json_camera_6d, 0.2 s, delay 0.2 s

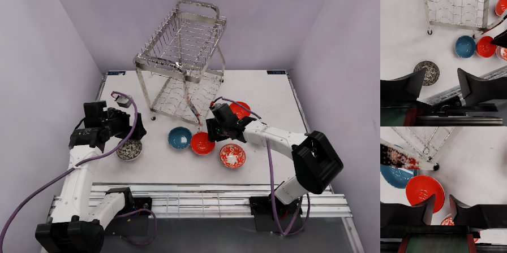R 105 47 887, -32 3 95, 92 -21 32, 37. L -223 10 768, 36 -23 91, 93 18 -32, 85. Camera 856, -3 -51 -86
{"right": {"position": [0.105, 0.047, 0.887], "rotation": [-0.213, -0.976, -0.042, 0.922, -0.215, 0.322], "gripper": 0.037}, "left": {"position": [-0.223, 0.010, 0.768], "rotation": [0.090, -0.957, -0.276, 0.930, 0.180, -0.322], "gripper": 0.085}}

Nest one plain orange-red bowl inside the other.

{"right": {"position": [0.107, 0.055, 0.895], "rotation": [-0.207, -0.978, -0.039, 0.925, -0.208, 0.319], "gripper": 0.036}, "left": {"position": [-0.223, 0.010, 0.768], "rotation": [0.090, -0.957, -0.276, 0.930, 0.180, -0.322], "gripper": 0.085}}
